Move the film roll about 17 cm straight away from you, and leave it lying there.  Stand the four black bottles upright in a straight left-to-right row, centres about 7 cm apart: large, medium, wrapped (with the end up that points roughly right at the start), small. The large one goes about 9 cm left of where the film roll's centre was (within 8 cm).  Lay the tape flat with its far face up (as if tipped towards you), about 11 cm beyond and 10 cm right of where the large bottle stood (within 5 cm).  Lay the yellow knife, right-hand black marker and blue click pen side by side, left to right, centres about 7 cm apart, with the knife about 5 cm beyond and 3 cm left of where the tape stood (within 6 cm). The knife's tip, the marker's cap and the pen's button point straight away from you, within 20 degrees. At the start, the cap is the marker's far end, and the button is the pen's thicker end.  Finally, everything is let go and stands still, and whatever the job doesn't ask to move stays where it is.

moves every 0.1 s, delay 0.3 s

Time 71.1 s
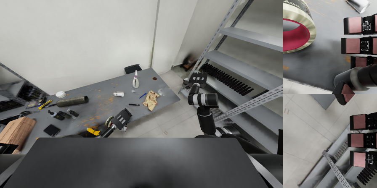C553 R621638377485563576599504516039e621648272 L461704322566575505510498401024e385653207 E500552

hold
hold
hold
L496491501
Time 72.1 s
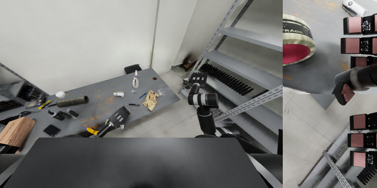C553 R621638377485563576599504516039e621648272 L456694324566575504510497401023e391652203 E500552

L451499538
L447502533
L444503527
L440504516e436492516
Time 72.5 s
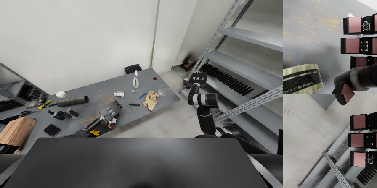C553 R621638377485563576599504516039e621648272 L436686337566575505510497401023e383652209 E500552

L437504507e433485508
L436505501
L435505499
L435505498
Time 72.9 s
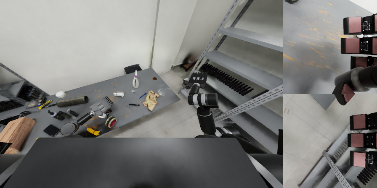C553 R621638377485563576599504516039e621648272 L415687344566575505510498401023e363651217 E500552

L436504499
L436505499
L436505499e476485504
L436505499e476485507
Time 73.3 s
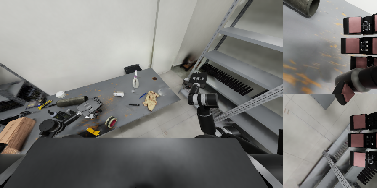C553 R621638377485563576599504516039e621648272 L387689344566575505510498401023e343643217 E500552

L436504499
L442512501
L446520503
L459525504
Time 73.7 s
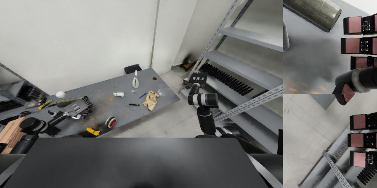C553 R621638377485563576599504516039e621648272 L360691343566575505510498401023e334638219 E500552

L469527505
L483519504
L492509503
L497504501
